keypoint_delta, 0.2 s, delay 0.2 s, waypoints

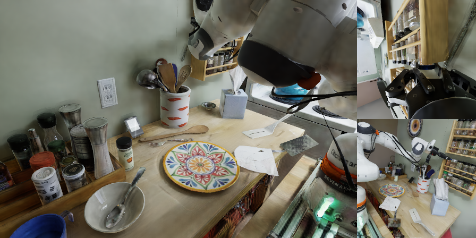R 135 31 1013, 16 26 95, -98 -6 18, 49. Camera 467, 2 46 89, 100 -3 0

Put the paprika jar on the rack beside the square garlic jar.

R496497508458504506535510491
